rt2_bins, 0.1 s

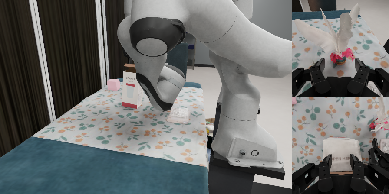R 512 -55 248, 1 -4 -100, -100 -2 -1, 39. L 338 -78 97, 1 -82 -57, -100 -2 0, 65. Camera 70 931 437, 33 -88 -34, -93 -36 0

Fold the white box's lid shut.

0 128 128 126 128 127 128 138 128 128 128 128 128 128 59
